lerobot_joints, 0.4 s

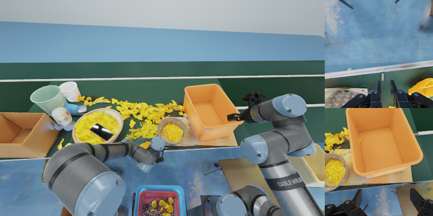R joints -72 -54 -112 -79 81 16, 372 -401 428, 46 -1 -89, -1 -100 1, 88. L joints -121 -101 -134 -18 99 152, 361 20 49, 33 0 -95, 3 100 0, 21. Camera -64 11 995, 66 -1 -75, 3 -100 3
{"right_j1.pos": -72.3, "right_j2.pos": -53.8, "right_j3.pos": -111.6, "right_j4.pos": -78.5, "right_j5.pos": 81.5, "right_j6.pos": 15.9, "right_grip.pos": 100, "left_j1.pos": -121.1, "left_j2.pos": -101.0, "left_j3.pos": -134.5, "left_j4.pos": -17.6, "left_j5.pos": 99.4, "left_j6.pos": 151.8, "left_grip.pos": 24}

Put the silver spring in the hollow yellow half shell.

{"right_j1.pos": -72.3, "right_j2.pos": -53.8, "right_j3.pos": -111.6, "right_j4.pos": -78.5, "right_j5.pos": 81.5, "right_j6.pos": 15.9, "right_grip.pos": 100, "left_j1.pos": -120.2, "left_j2.pos": -107.3, "left_j3.pos": -133.6, "left_j4.pos": -12.0, "left_j5.pos": 99.0, "left_j6.pos": 152.1, "left_grip.pos": 24}
